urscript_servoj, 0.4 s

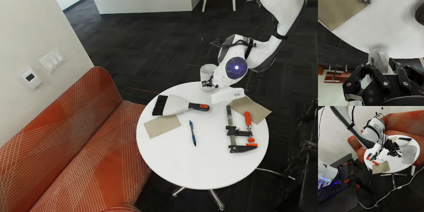R joints -6 44 -3 -112 -110 153 146, 612 -142 70, 41 -52 -75, 77 64 -2, 49. Camera 364 535 703, 49 -50 -72, -83 -53 -19
servoj([-0.1015, 0.7752, -0.0502, -1.9607, -1.9130, 2.6743, 2.5491])
rq_move(111)

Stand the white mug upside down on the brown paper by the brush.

servoj([-0.1329, 0.7817, -0.0297, -1.9517, -1.9148, 2.6959, 2.5340])
rq_move(110)
